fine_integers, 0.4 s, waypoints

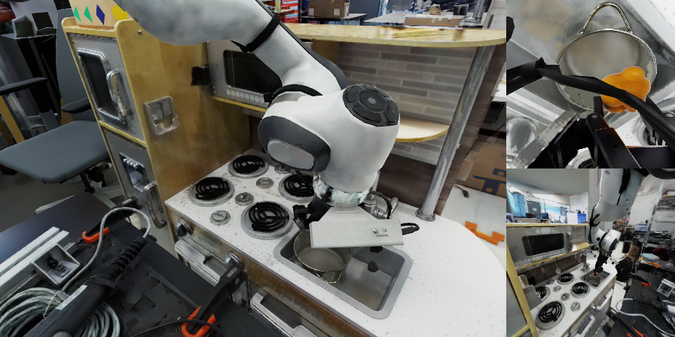R 608 -117 64, 24 23 -94, -68 73 1, 38. Camera 197 -310 509, 62 57 -54, 66 -75 -5
60791,-11699,6374,-10267,26286,1921,3815

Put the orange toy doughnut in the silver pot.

62488,-11507,6490,-10370,26159,1940,0
